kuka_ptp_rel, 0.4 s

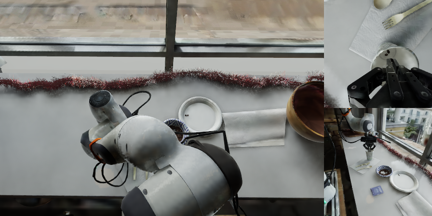R joints 3 9 29 -136 -8 144 -21, 430 270 96, 0 0 -100, -87 49 0, 8. Camera 82 81 1039, 46 -1 -89, -2 -100 0

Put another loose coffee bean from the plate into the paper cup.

PTP_REL {A1 0.06, A2 0.08, A3 -0.05, A4 0.06, A5 -0.02, A6 -0.02, A7 0.07}
GRIP(29.7)
